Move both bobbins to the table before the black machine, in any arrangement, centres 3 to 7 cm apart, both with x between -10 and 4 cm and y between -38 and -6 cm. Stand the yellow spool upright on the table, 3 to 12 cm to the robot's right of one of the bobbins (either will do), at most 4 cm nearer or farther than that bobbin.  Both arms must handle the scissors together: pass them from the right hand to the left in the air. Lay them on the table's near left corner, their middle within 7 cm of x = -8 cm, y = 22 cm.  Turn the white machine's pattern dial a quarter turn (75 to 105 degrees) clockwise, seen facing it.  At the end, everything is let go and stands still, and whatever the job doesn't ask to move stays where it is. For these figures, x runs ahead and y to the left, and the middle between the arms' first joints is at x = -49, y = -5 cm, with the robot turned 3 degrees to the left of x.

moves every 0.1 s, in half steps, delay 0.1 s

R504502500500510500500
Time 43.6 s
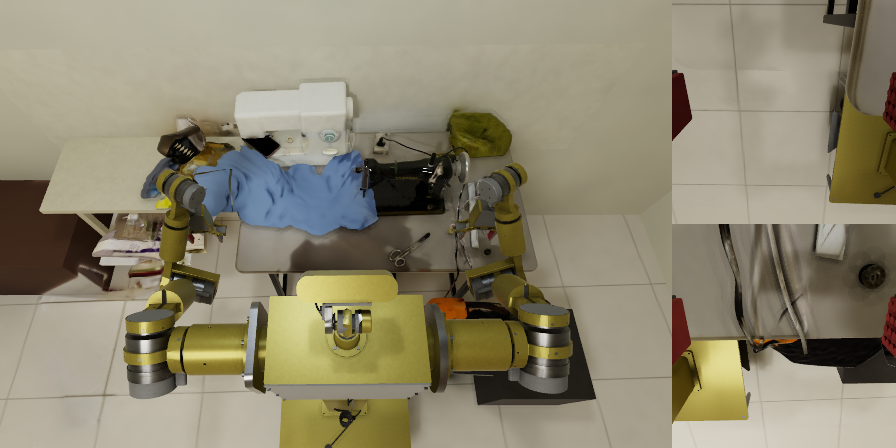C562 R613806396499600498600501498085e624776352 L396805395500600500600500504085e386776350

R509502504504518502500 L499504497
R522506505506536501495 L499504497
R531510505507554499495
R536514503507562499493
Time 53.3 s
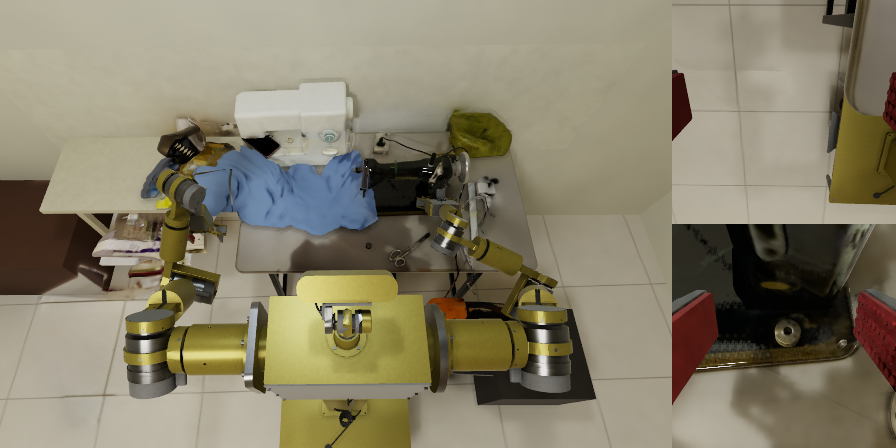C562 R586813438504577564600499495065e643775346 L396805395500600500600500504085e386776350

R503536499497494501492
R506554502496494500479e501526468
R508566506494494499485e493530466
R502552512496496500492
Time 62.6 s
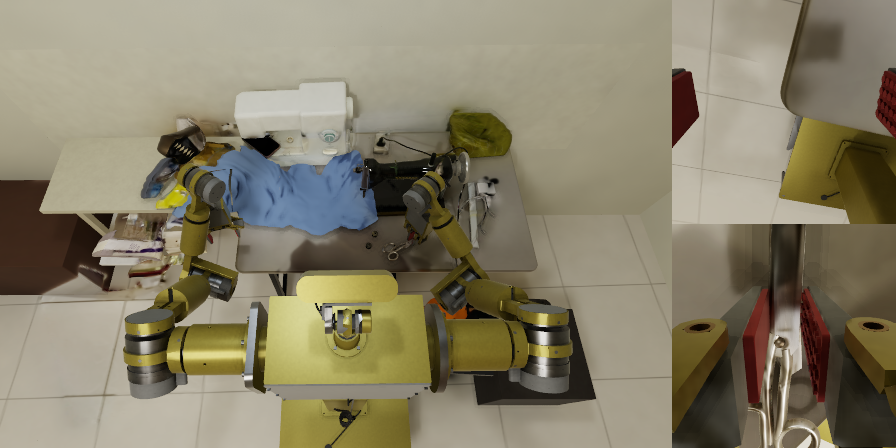C562 R563822403498600498552499415016e596778352 L414803397502600498596499529079e403774355

R384460500496546509490 L630482513498458495500e580474517
R381460498498546510490 L625480513497460497500
R379460497498548510490 L629480515495458496493
R379460497498546510490e487452536 L630480513495458496493
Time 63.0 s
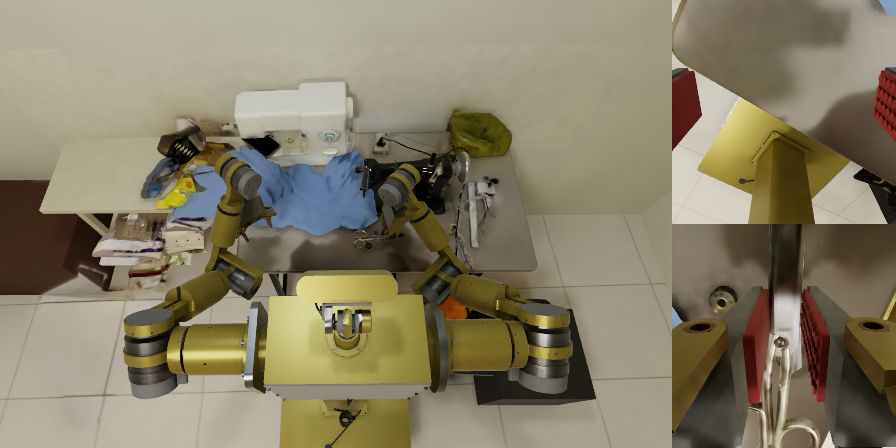C562 R538813402490599498516500401016e581770355 L442799400505600496580498560077e421768359

R393462501501542507490e501448542 L628480512497458497492e549462513
R403464502501540507490 L628480512497458497500e510458528
R432474501502528505490 L621480513497460497500
R459484499501516503490e502470520 L621480513497458497500
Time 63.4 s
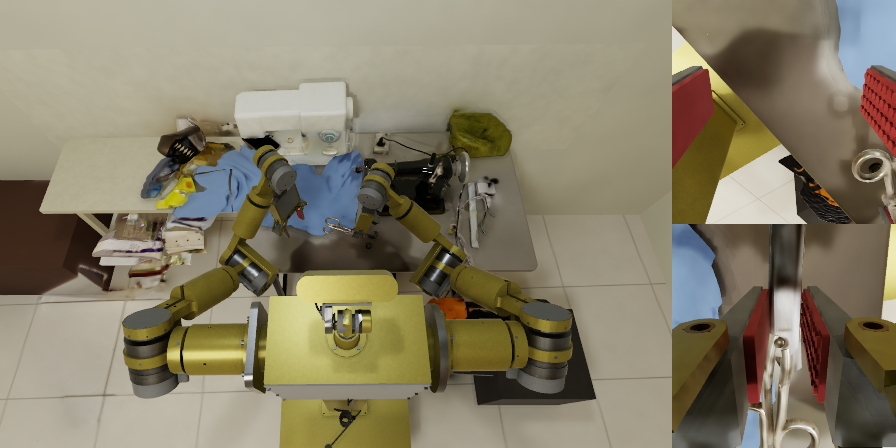C562 R515806403484599502483500401015e579761362 L470795403510599496554498584069e432759362

R482494501500508500490e514476519 L616480514496460498495e500428539
L607482514498464499495e499414541
L571486511500474500495
Re525484517 L541490507499484502500
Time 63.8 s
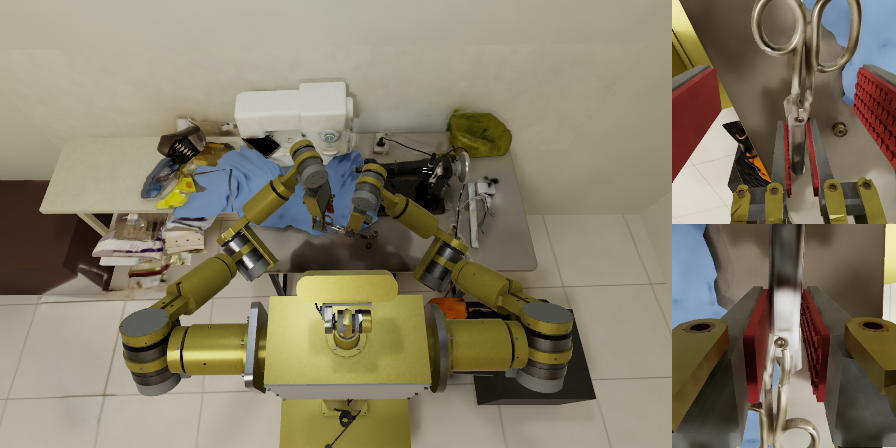C562 R511804402483599504478500402015e580756365 L495791405514599497527499596063e433745369

Re525484517 L523496503500492500500e498472510
R504500502 L504498502
hold
hold
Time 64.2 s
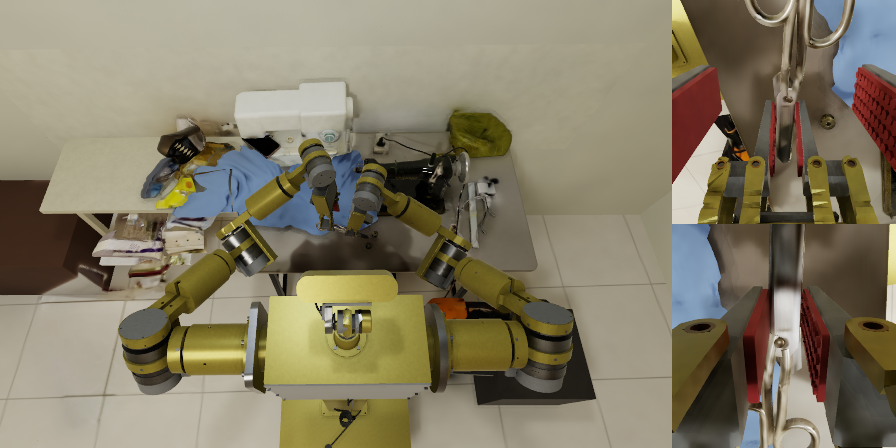C562 R511804403484599504478500402015e582755367 L499790406514599498522499597063e434740371

hold
hold
hold
hold
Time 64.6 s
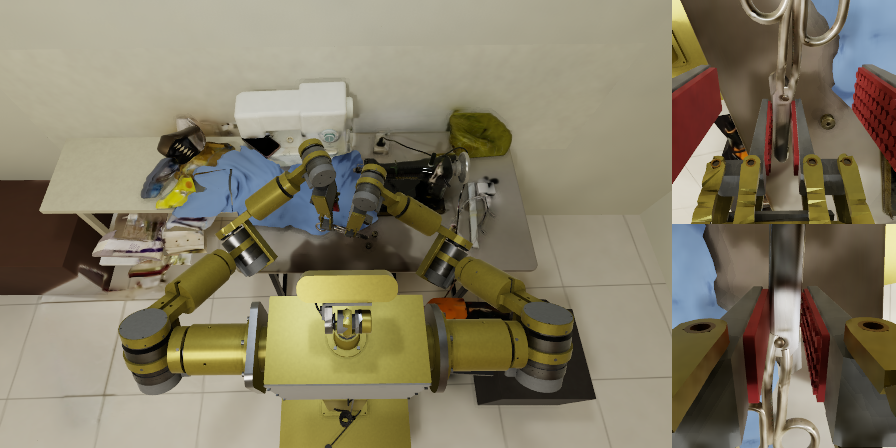C562 R511804402483599504478500402015e582755367 L499790406514599498522499597063e434740371

hold
L501514498500500500491
L501528498500500500491
L503544497498500499483e479512504
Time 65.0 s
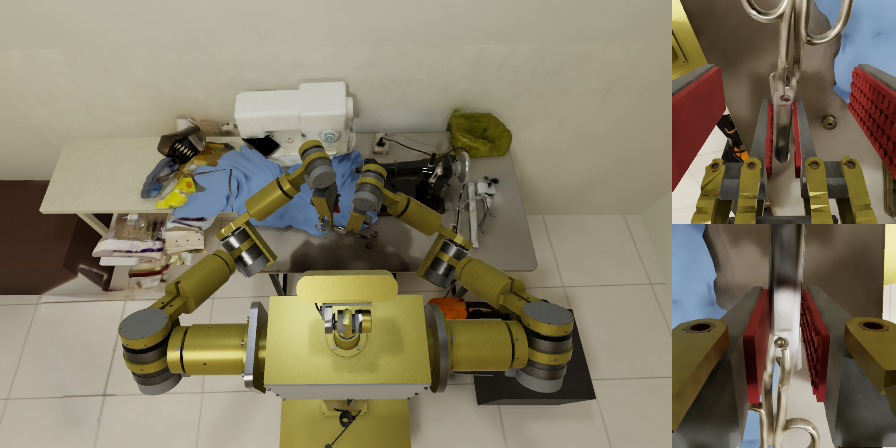C562 R511804402483599504478500402015e582754367 L499792406514599498522499597056e433741371

L504554495498500499490e476514505
L498548499501500503494
L503536499
L503518499500500500460
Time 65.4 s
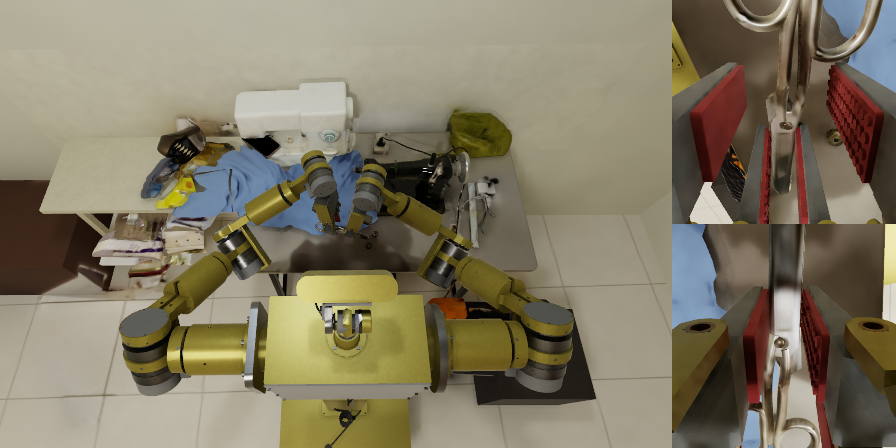C562 R511804402483599504478500402015e582754367 L500801405514599498522499597040e430745371

L500504500498500499460
L500500500500500500472
L500500500500500500480
L500500500500500500480
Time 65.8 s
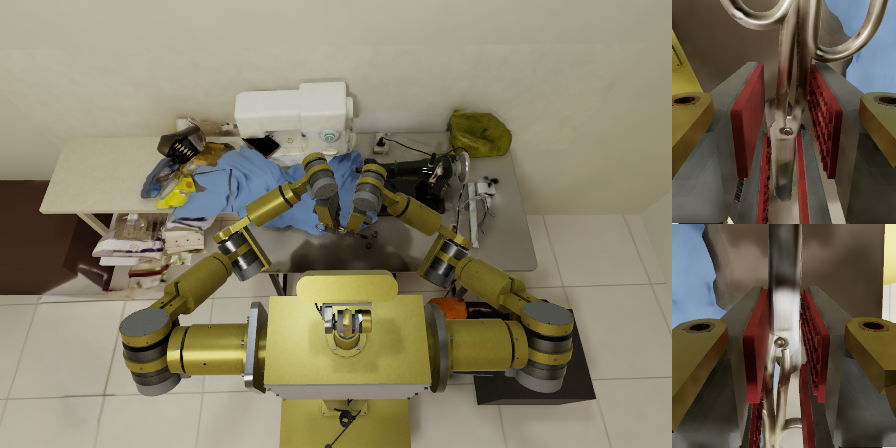C562 R511804402483599503478500402016e582754367 L501803405514599498523499597021e430746370

L500500500500500500480
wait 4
R502500501500500500526
R500500500500500500526
R500500500500500500524
R500500500500500500507
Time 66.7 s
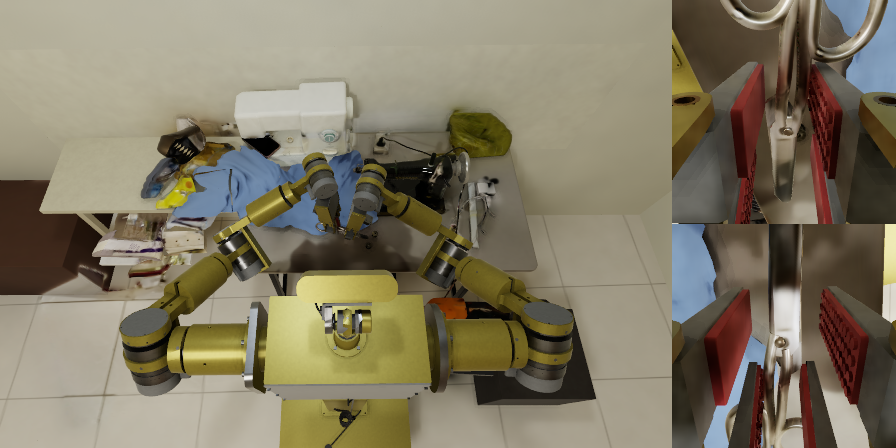C562 R511804402483599503478500402037e582754367 L501803405514599498523499597021e430746370

hold
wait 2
R513488499 L484502502
R527474499 L468502503
R560468507499498493500 L436504507
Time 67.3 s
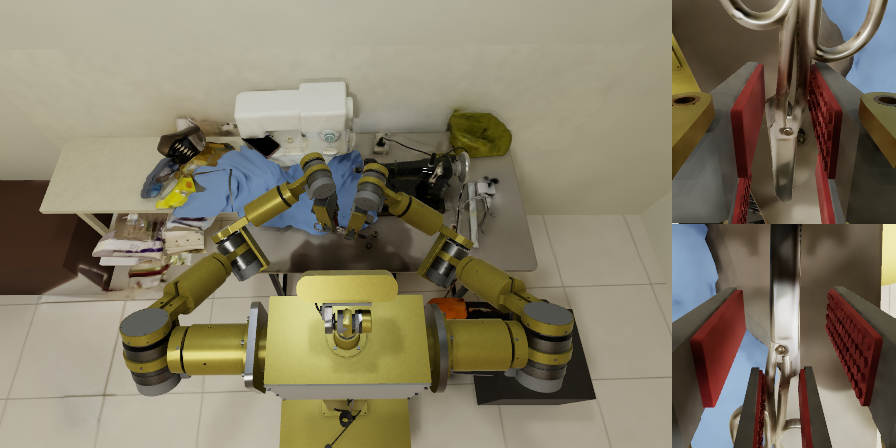C562 R512803402483599504478500402040e583754367 L499803405514599498522499597021e429746370

R593468512497498486500e552462531 L407506508
R610486522495498476508e553452534 L393518506499498497490
R626506531493496466508 L386528501500498496490
R626508531494496465512 L387538490500496491490
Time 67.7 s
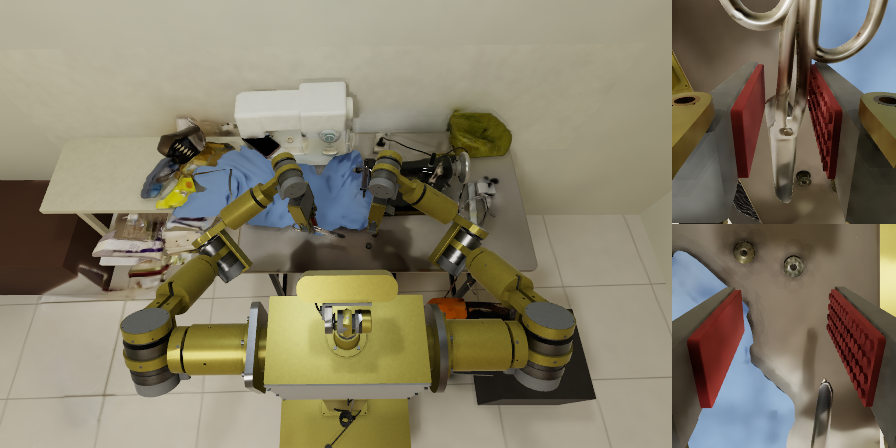C562 R533798405498600500481499402043e592747373 L478806407515599497522499598021e411754369

R624508530495498465508 L391546485497496488490
R624510530495498465511 L392552482495496487490
R625510528494496465508 L393552480497496488490
R625516524493496460510 L410548482497496488490
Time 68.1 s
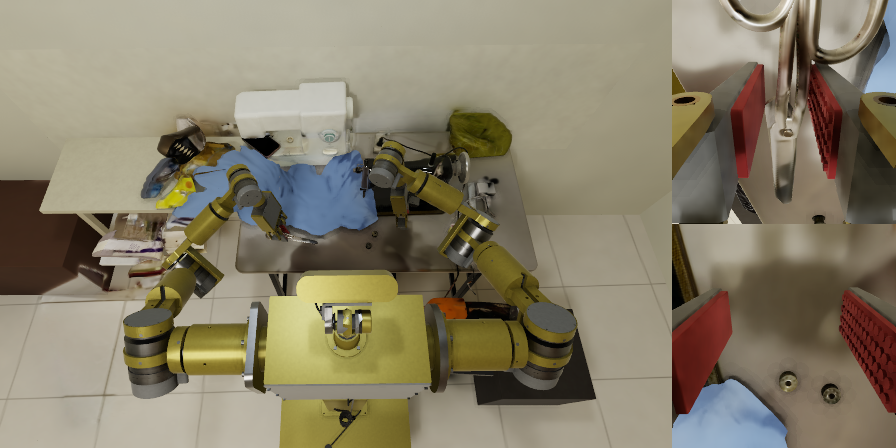C562 R557800411521598496483500401053e597741376 L458814404523597496520499598021e391765362

R626522520493498456507e489512495 L426544485496496489490
R621528513493498451508e472528488 L454540491
R607534505492498448506 L475540493
R575524502494498463505 L491536496
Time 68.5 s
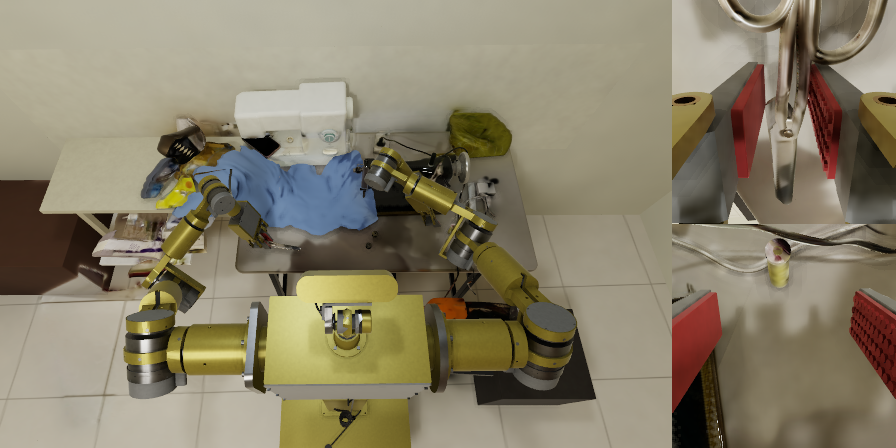C562 R589805416558581492486500401063e595743375 L442825401531595495518500598021e376772350

R548514501499500478500e481526488 L498532499
R522506501500500491500e487524490 L500516500
R500504496 Le508508497
L500500500500500500524e508506497
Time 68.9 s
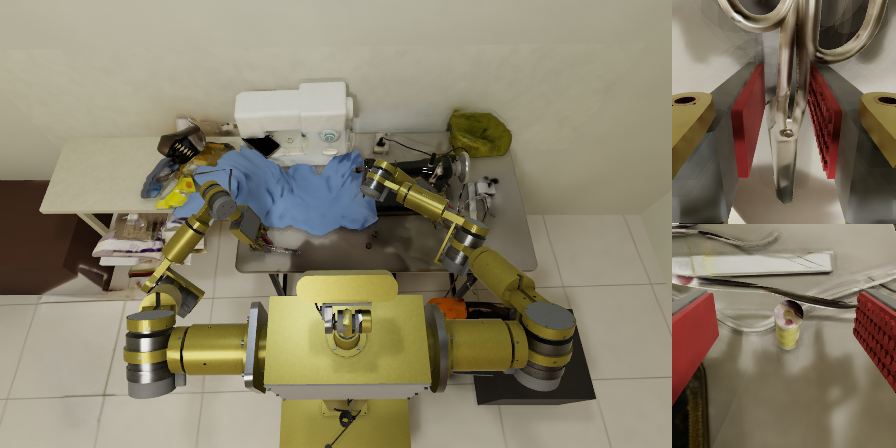C562 R598808416569572491486500401065e592747373 L441830401531595494518500598021e375774348

L503500499500500500524
L500500500500500500522
L500500500500500500506
hold
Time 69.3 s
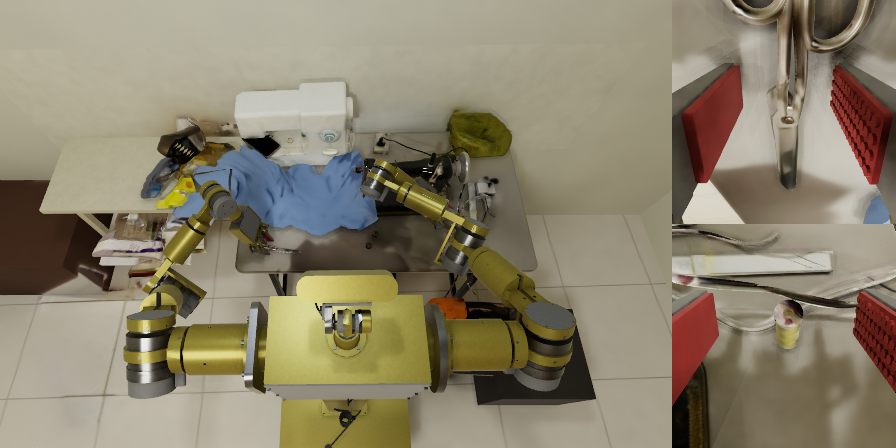C562 R598808416569572491487500401065e592747373 L441830401531595494518500598044e376775348

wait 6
R500518500499502497494
R498534499499506497494
R499554497500510496477
R502570496499512493481e429502478
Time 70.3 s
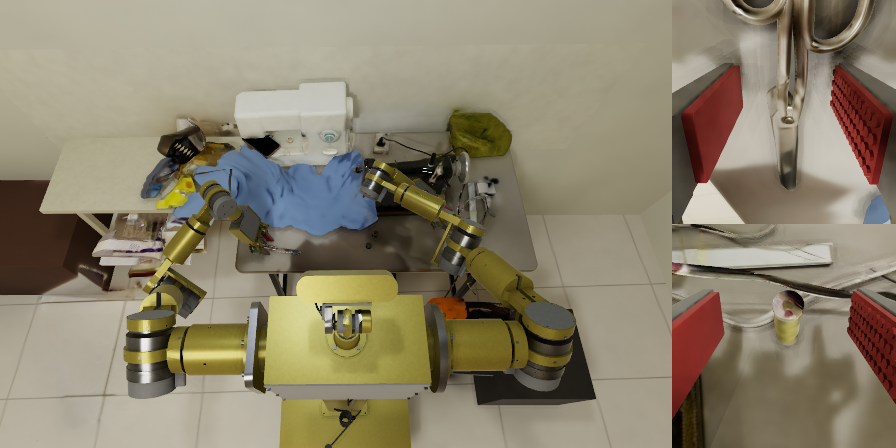C562 R598814416569571488483500401056e589747372 L441830401531595494518500598044e376775348

R515556491498506495490e465522480
R520540485
R529532493
R527526494
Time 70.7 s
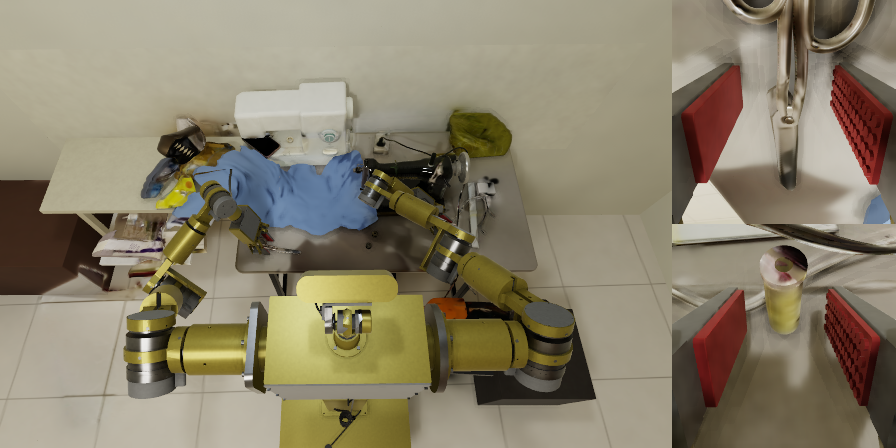C562 R600825415571569486480500402039e583750369 L441830401531595494518500598044e376775348

R514514497
R503504499
hold
hold
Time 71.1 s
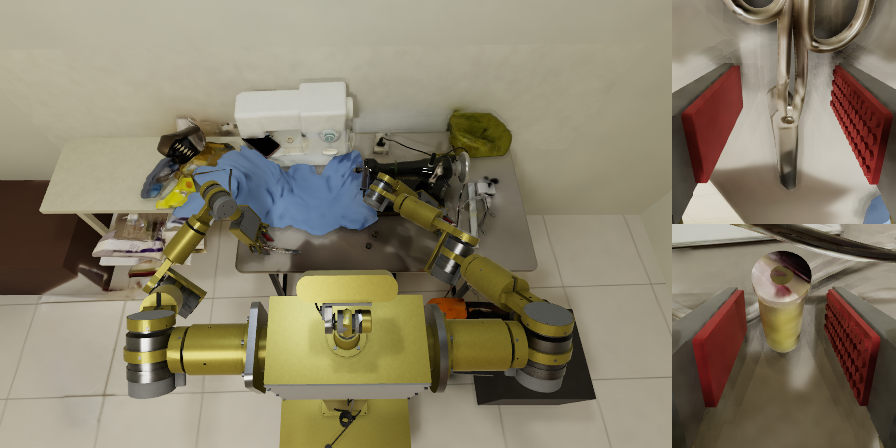C562 R603827414571569485480500402039e586753369 L441830401531595494518500598044e376775348

hold
R502500501500500500470
R500500500500500500470
R500500500500500500480
R500500500499500502493
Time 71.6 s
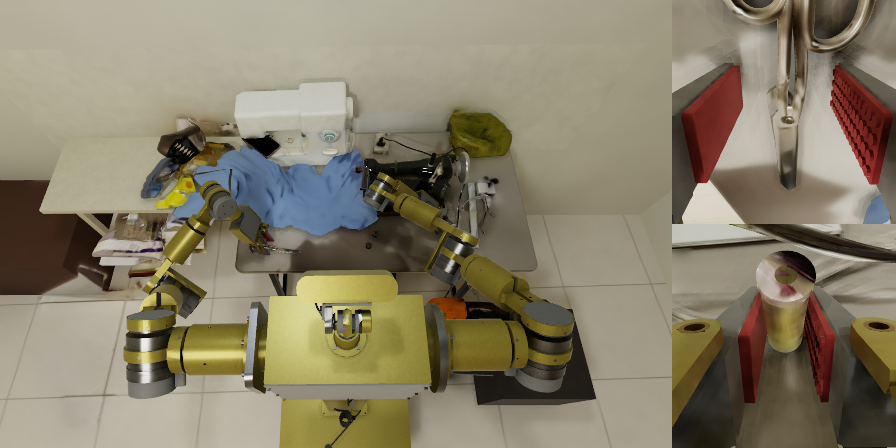C562 R603827414571569485480500402018e586753369 L441830401531595494518500598044e376775348

R500500500500500500493
R500500500500500500493
hold
hold
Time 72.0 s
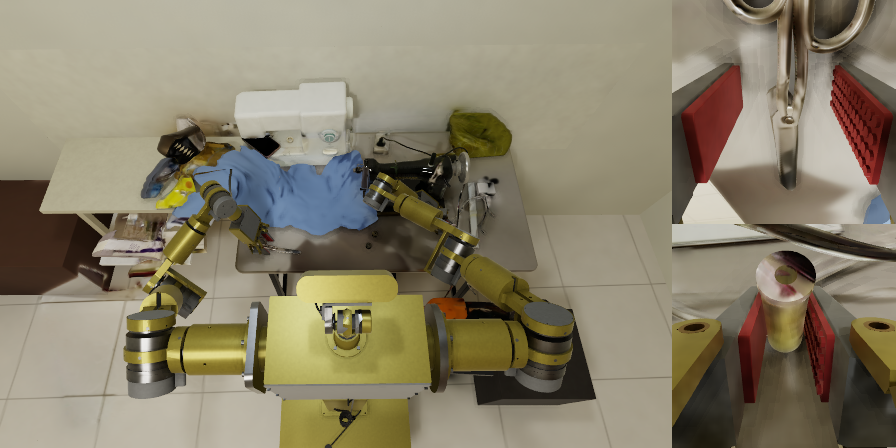C562 R603827414571569485480500402018e586753369 L441830401531595494518500598044e376775348

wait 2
R482496501
R466492503
R450488500500490500490
R440488498500480500490
R426492494500456500490
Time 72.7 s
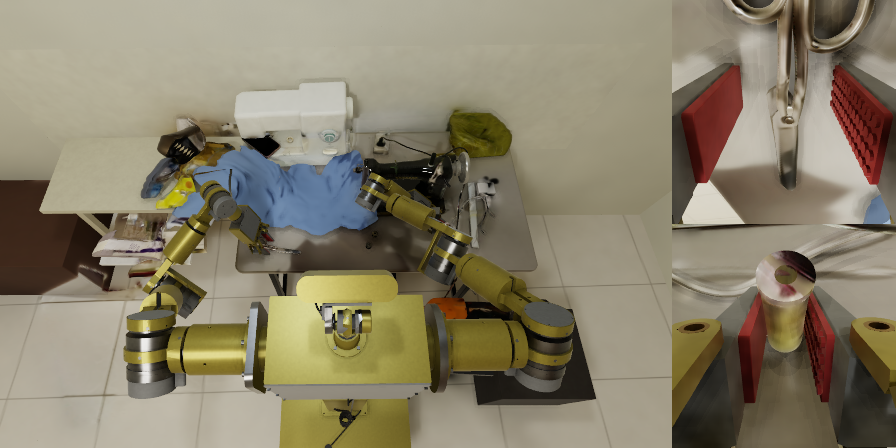C562 R595825415571569489485500401018e581752367 L441830401531595494518500598044e376775348

R413490490500434500490e516600448
R406496485499428502490e513598440
R406498481499428502490
R411494485500428500490
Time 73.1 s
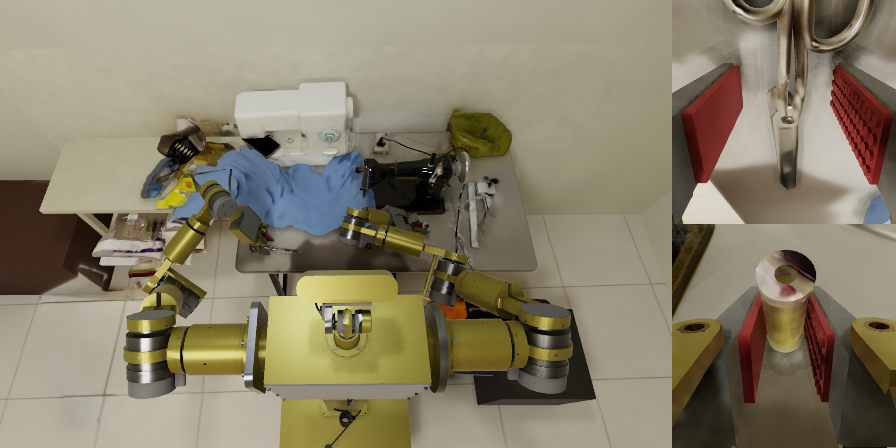C562 R575822413568570524534500406018e582768357 L441830401531595494518500598044e376775348

R411498483499432502490
R435510483499456502490
R458520486499478502490e485536445
R474526495500492500490
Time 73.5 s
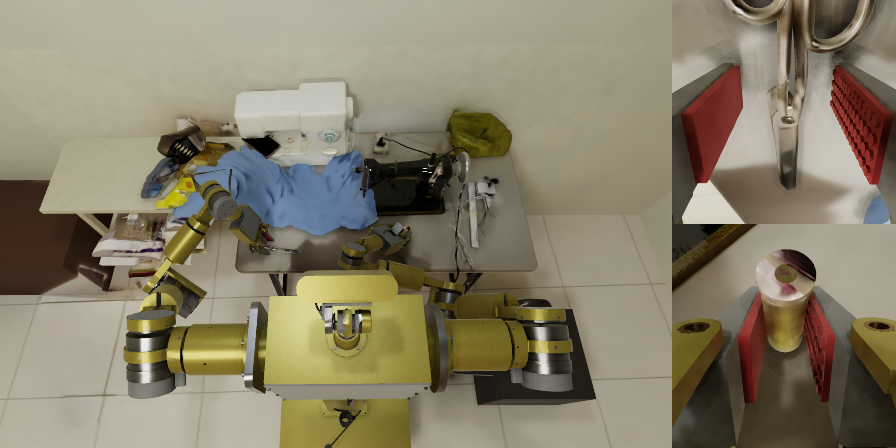C562 R560822411552569550569499428018e581783342 L441830401531595494518500598044e376775348

R482530496
R492516499
Re497506488
R500500500500500500522e496506489
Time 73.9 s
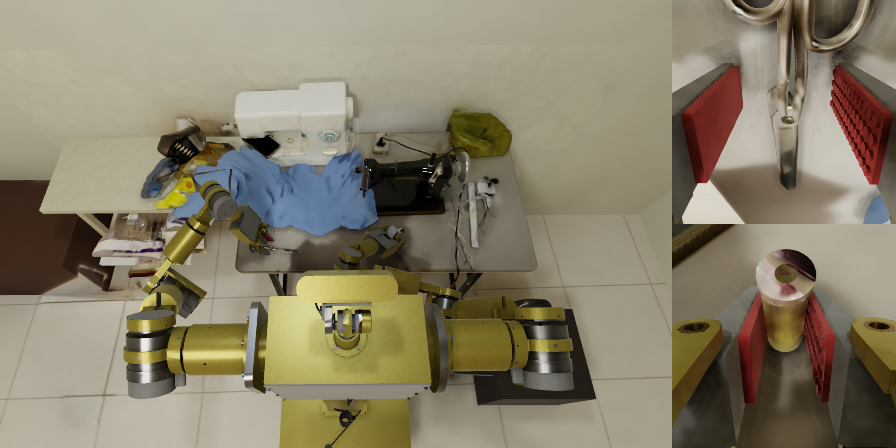C562 R557826411551569551571500429018e579785338 L441830401531595494518500598044e376775348

R499502497499500502522
R500500500500500500518
R500500500500500500505
hold
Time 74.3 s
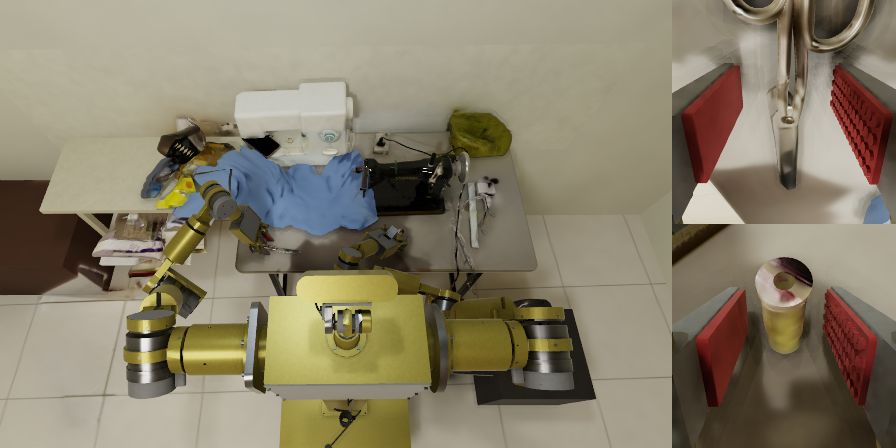C562 R557826410551569551571500429038e578785337 L441830401531595494518500598044e376775348

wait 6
R500480500 L493482501
R500462500 L488464503
R502436501 L498450521511502505500
R505416498 L507440534520506509500
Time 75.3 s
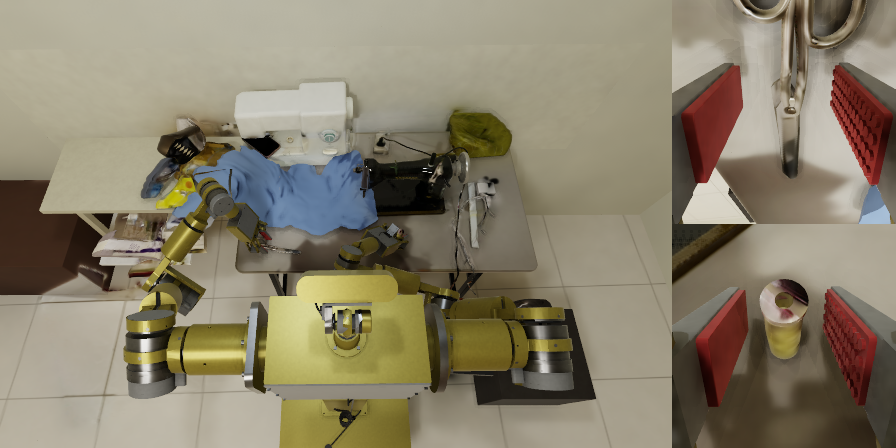C562 R557820410551570551571499429038e577784339 L440825402530595496519499598044e377773350

R514428493482506521515e491474531 L538444562540512519507
R524446489465512539515e504460550 L565450592559516530507
R532446488460516548527 L578450595563520530511
R539440486458516551519 L578448595564522532508
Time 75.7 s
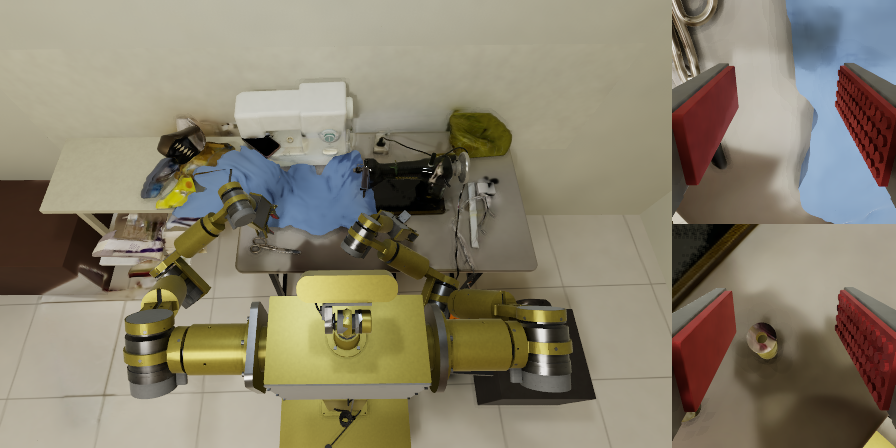C562 R561806407538586533566499425053e577777347 L449813417514595527530470590049e384769357

R528454490472512538518 L578448595564520532510e587514512
R517470496485508524509 L578450595563520532507e587528496
R508486497491504511506e530482526 L583454591561520531510
R502494501e533490523 L579450593563518532508
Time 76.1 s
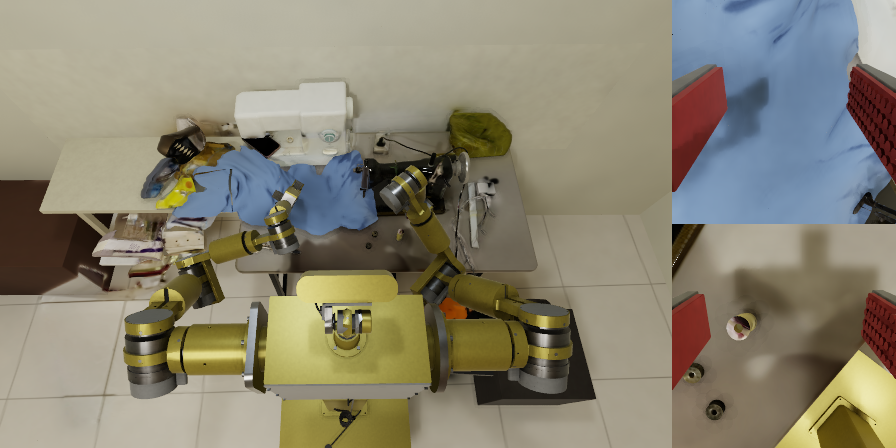C562 R566799405517598512561500420072e580770355 L466800440500572570553441561059e401771359

R504498502 L578452591563518530511e577564438
L578458586563518532508e554544451
L572460586559516530510
Re530494515 L568458584557516529507
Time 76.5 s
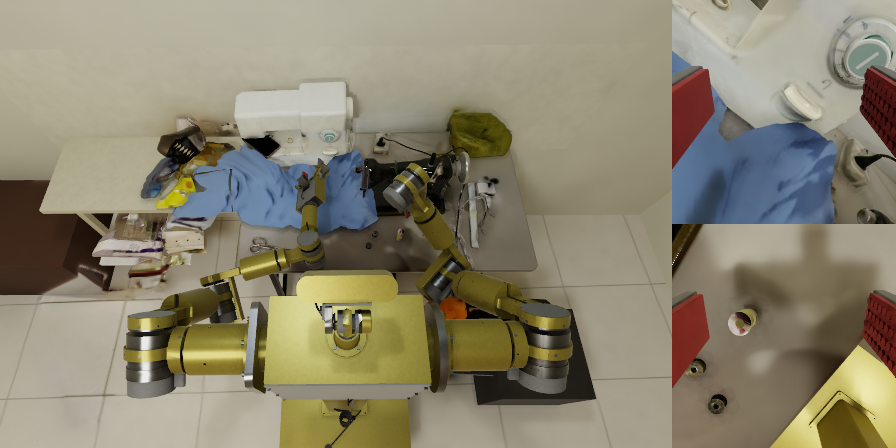C562 R566798405516598512561499420072e583768358 L483789461500529596574435519070e414780350

Re540492519 L547468562542512525506e531492505
R507500503 L530482537524506515500e527496499
L513492516511502505500
L503500503
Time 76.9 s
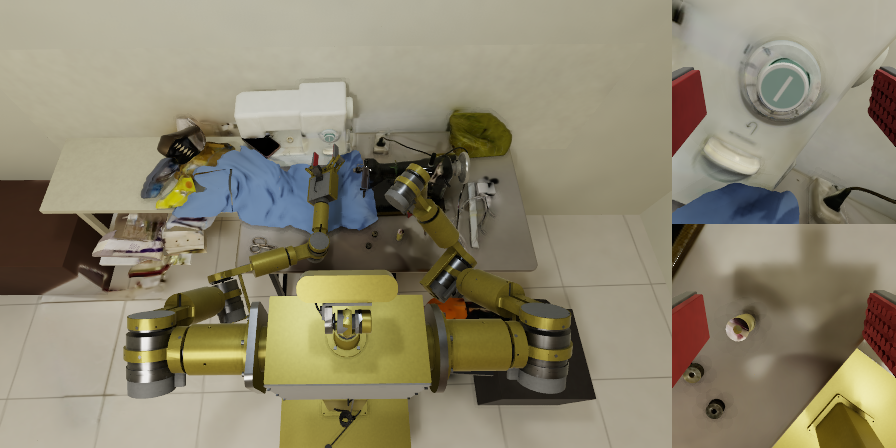C562 R568798405517598512561499421072e587768360 L492783473505502600583444497075e420779351

hold
hold
hold
hold
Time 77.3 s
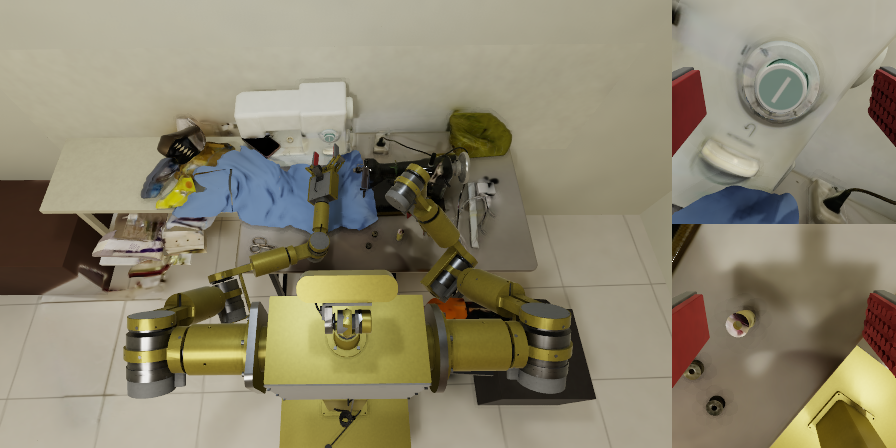C562 R567798405517598511561499420072e588768360 L492782473505501600583445497075e420778351

hold
hold
hold
L503506514500496500496
L506514527502494501500
